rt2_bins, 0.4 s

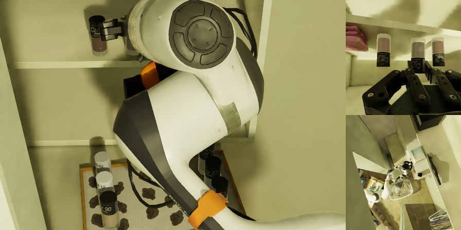R 782 -408 1069, 82 -38 -43, 42 91 1, 26. Camera 169 65 1504, 57 -52 -63, -68 -74 -1

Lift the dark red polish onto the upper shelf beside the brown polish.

0 133 125 123 128 128 128 255
